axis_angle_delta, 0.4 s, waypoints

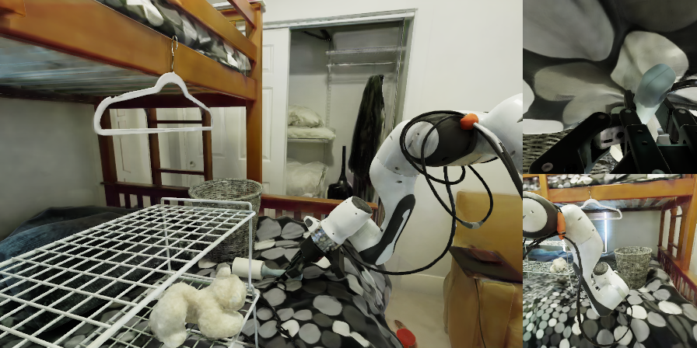R 663 85 129, 46 42 -78, -67 74 0, 25. Camera 57 539 628, 84 -50 -21, -51 -86 1

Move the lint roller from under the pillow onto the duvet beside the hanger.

position: 0.0 0.0 -0.2; rotation: -0.92 0.35 -0.18 0.3; gripper: 0.0
